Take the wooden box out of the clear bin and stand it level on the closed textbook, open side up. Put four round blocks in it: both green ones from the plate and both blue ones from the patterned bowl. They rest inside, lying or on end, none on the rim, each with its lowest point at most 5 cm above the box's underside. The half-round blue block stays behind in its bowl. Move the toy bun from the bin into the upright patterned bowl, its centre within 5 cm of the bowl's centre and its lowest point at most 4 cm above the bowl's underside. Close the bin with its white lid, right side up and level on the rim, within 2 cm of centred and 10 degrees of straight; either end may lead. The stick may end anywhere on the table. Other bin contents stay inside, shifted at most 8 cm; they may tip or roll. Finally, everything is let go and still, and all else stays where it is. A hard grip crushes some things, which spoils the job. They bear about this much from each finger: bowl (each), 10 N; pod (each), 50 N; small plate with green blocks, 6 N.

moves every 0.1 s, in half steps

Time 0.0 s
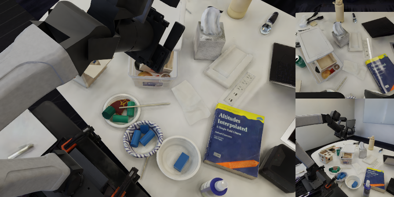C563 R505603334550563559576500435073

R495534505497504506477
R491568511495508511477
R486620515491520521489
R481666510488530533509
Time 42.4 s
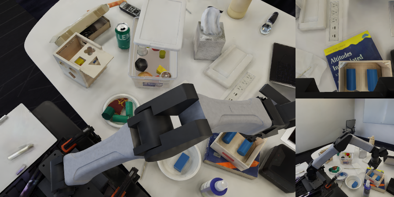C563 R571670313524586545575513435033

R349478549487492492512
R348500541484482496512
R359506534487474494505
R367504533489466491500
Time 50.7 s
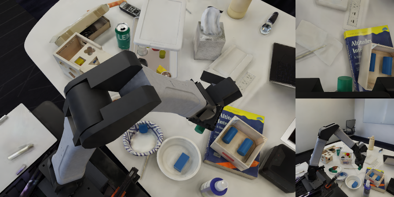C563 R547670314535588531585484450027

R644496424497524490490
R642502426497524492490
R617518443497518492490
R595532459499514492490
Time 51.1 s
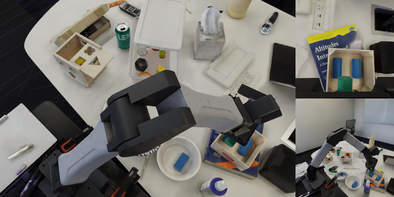C563 R573672302545586524575479437027

R549560476498508498490
R520580486
R501578488
R497570488
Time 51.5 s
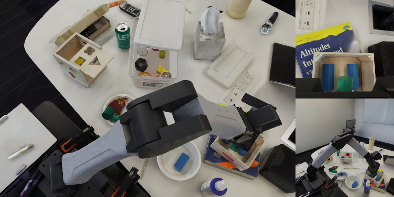C563 R579683302547585524573477436027

R491556487
R490550485
R490534485
R488524484
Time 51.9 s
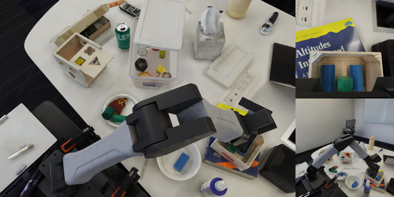C563 R579689302547585524573477436027

R488516484
R490514485
R488514484
R488514484
R487514486
R491512489
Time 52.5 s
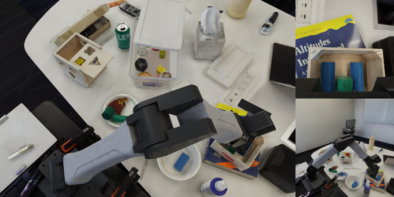C563 R578690300547585523573478435027

R495506493
R496504498
hold
hold
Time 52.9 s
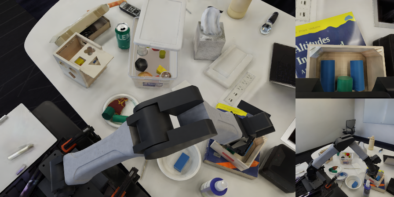C563 R577690300546586523573478435027

hold
hold
R500500500500498500514
R500500502500498500509
R500500502500500500507
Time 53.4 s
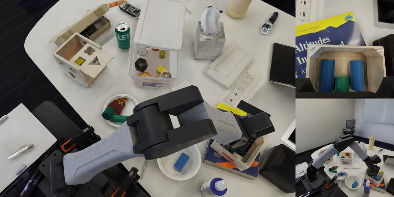C563 R577690300546586523573478435036

hold
hold
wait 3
R501468508500500496500
R502436514501498492500
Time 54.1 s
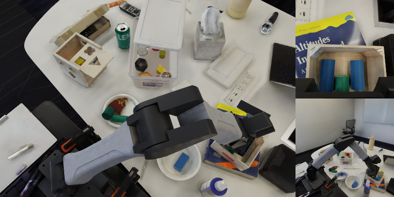C563 R577691300545586522573478435034

R504394521503498488500
R513344528506498481500
R480334550512492483500
R434348569517488492500
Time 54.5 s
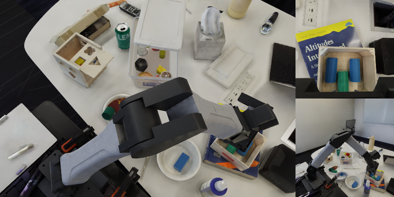C563 R573677302546585524574477436034

R383402569518496504512
R359450566517506510512
R350482559517522512505
R352490557517538510500
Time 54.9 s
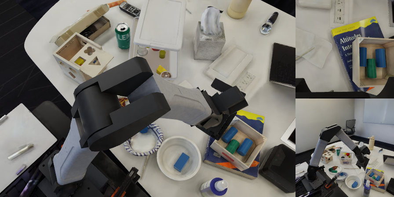C563 R548674310539588527575487435046

R359490554515552506500
R363490552516562502500
R365494549514568502500
R364500547514572502500
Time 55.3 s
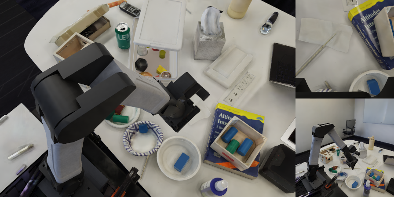C563 R521678318539590519559492419046

R366502547516574500500
R368504547516576500500
R368510545514578500500
R364520543512580501500
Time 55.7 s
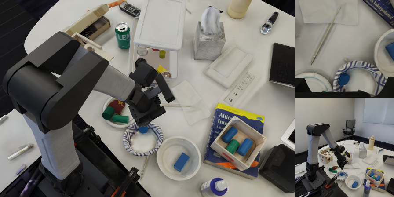C563 R498683322539592508537492408046

R371516551516580498500
R378516558520578498500
R412510550521570496500
R446504548521560494500
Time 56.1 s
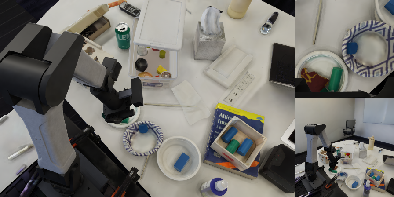C563 R473688326538592494506492401046

R483494546521544494500
R501488544519528494500
R506486535515516496500
R504486531510508497500
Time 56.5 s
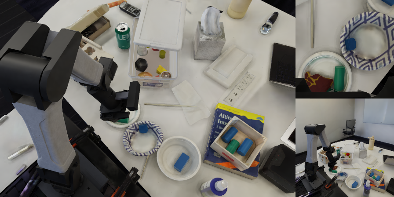C563 R472688328539592493491496400046

R503486529508504497500
R503486529508504497500
R503488525506502497500
R502492514
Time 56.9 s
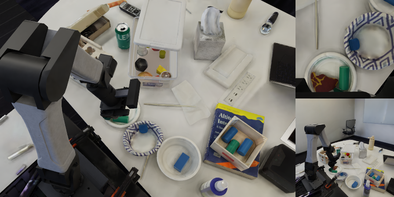C563 R473687331540592495490499401046

R501494506
R500496502
hold
R500496502
R500496502
R500496502
R502496502
R502496502
R502496502
R502496504
R500498502
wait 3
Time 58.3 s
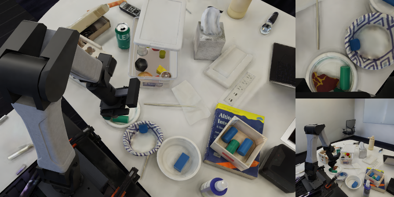C563 R473687331540591495489499401046

R508516503488504503500
R517534506475508503500
R523560511467510504500
R524578499461512504500
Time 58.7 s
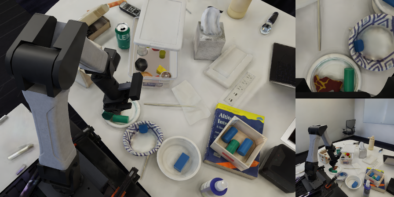C563 R475690335539591485488488401046

R518574484471510503500
R512566481486508500500
R505552476494506499500
R503546476494506499500
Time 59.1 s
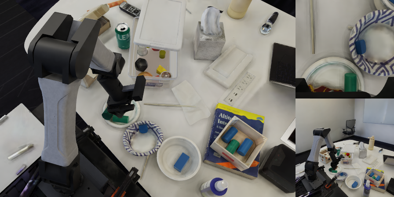C563 R476698335538590478486482403046

R501536472492504501500
R500530468490504503500
R499526470492504503500
R499524472492504503500
R499524472492504503500
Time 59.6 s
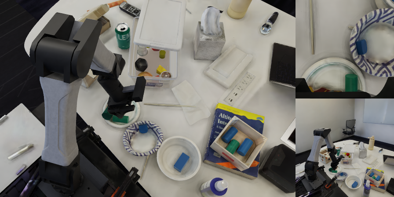C563 R476699335538590478486482403046

R499524472492504503500
R499520474492504501500
R496512481
R497506490
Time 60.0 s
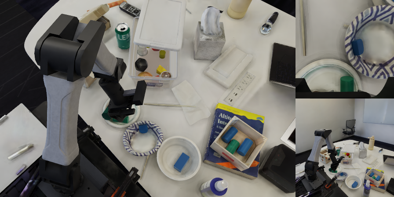C563 R476701332537589474485479403046

R498502496
hold
hold
hold
R499506492498498502488
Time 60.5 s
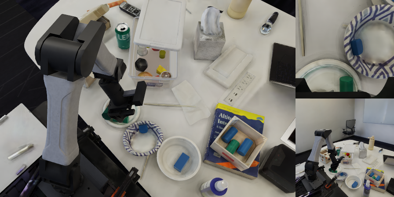C563 R476702332537589474484479404041

R497512488498498502488
R497518490
R497520492
R498514496
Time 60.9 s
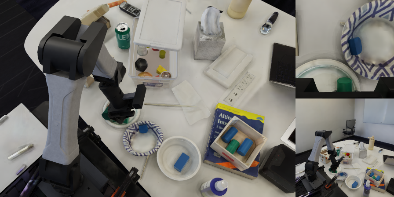C563 R476705330537589473484478404035

R500508498
R500502502500498500477
R500500502500498500477
R500500502500498500486
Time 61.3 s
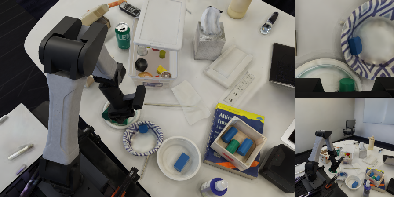C563 R476705330537589473484478404026

R500500502500498500487
R500500502500498500487
hold
R503492510504498500490
R506484519506498499490
R506458531508498499490
R509432545510498497490
R526400549514494498490
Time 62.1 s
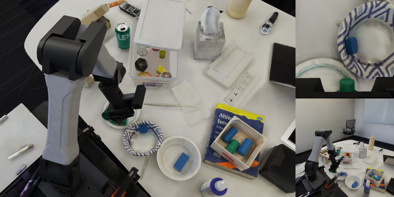C563 R475702329537588471485475404026

R545378560521490496490
R584386536520476498490
R614406507516464502490
R637422480510450503490
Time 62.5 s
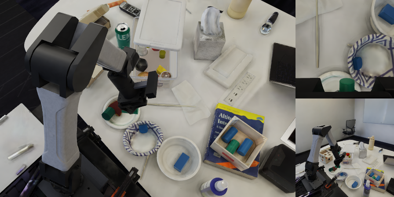C563 R490687333539590483491485401026

R639430462504440504490
R648422475506432501490
R658410492510428497490
R656420494510428499490
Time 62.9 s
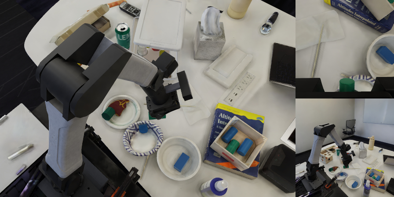C563 R514680326540591494514487402026

R656428494510428501490
R652438488510430501490
R649450485508430503490
R645468481507432505490
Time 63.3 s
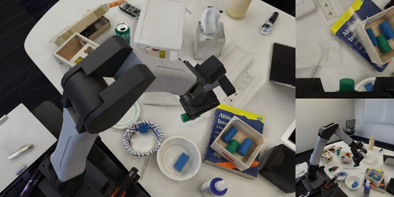C563 R541671321539592509540492409025

R645474481510434503490
R651480483512440501490
R655484486512444497490
R650492489513448495490
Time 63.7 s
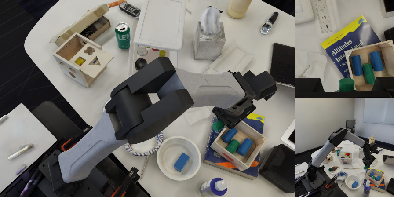C563 R566671315531593519560496420025

R642496488511450495490
R607516496511462493490
R580534505511472489490
R529552509506480497490
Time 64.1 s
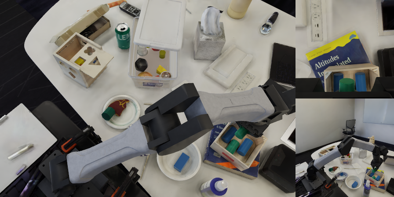C563 R582677312529592527572498430025

R501564510504486504490
R495552509504492502490
R497540508504494502490
R495522507504496502490
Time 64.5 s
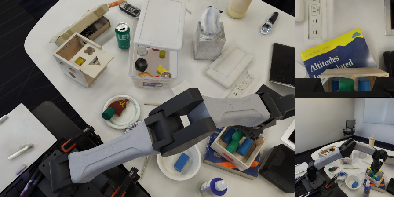C563 R582684312527592528574498432025

R495514507504496502490
R497506508
R495504507
R495504505
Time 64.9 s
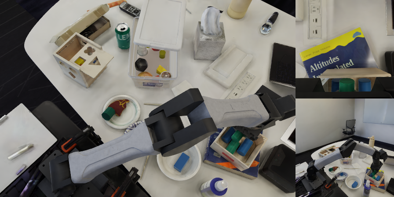C563 R582685312527592528574499433025

R495506505
R495504505
R496504504
R496504502
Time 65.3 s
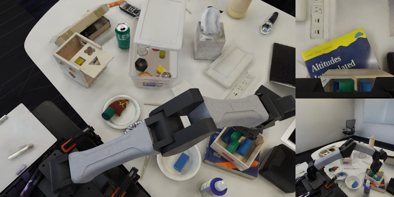C563 R582686313526592530575500433025

hold
hold
hold
hold
R502498500500500500514
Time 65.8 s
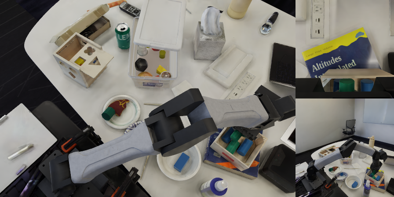C563 R582686313526592530575500434026

R502498500500500500510
R502498500500500500508
hold
hold
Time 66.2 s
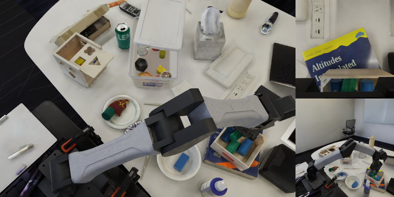C563 R582686313526592530575500434033

hold
hold
R512460503501500494500
R521422507503500488500
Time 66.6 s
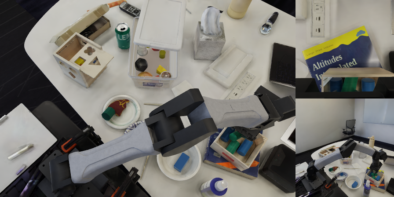C563 R581686313524592529575501434033

R509392523504500484500
R497364542504500482500
R457366574506498483500
R423382604508498483500
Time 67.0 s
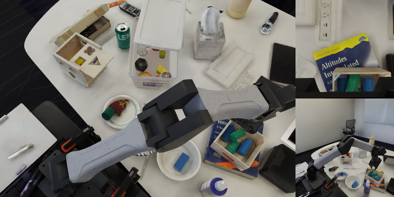C563 R579677316527591530576499435033

R391418622511490489525
R373448622511486495525
R371468608510476497512
R376472598510470497500
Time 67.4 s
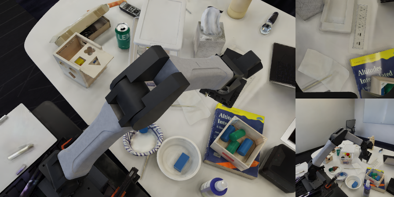C563 R560672337526589537583499445060

R380466601513464495500
R383460603515462494500
R381458607515458492500
R376460610515456492500
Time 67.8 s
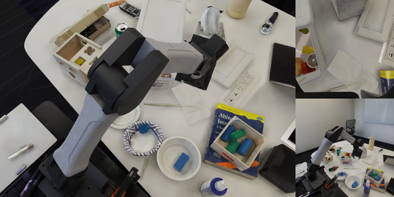C563 R537673356515587546594501466058

R373476606513456493500
R372492598512456497500
R380486601513456495500
R385476607515456494500
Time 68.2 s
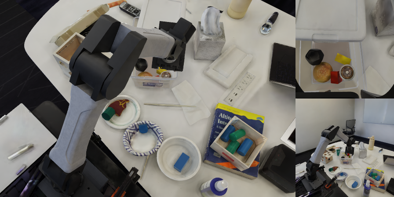C563 R516674373504585553600502491058

R411502590513464495500
R435528575510472497500
R466564548506484499500
R487588523500494500500
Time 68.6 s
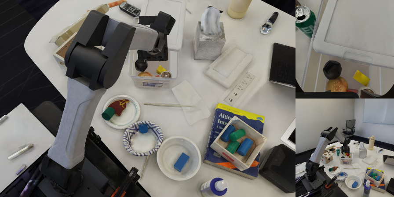C563 R505681385496582557600501506058

R497578512
R499556512
R504518517
R508492521506500497500
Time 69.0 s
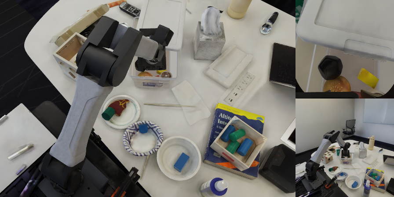C563 R504693384494583555600503506058

R508482521506500497500
R506482519506500497500
R503488512
R501490510
